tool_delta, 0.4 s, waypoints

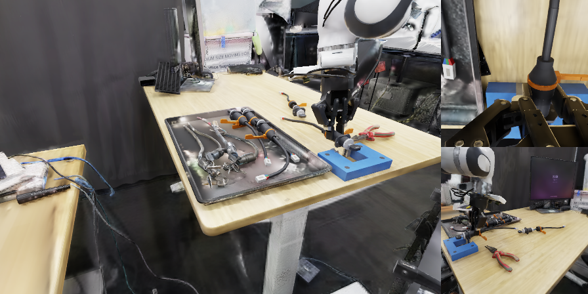R 293 290 584, 7 98 -21, 93 1 36, 29. Camera 346, -1 48 88, 100 3 0

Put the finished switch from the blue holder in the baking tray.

R496495415502501517471
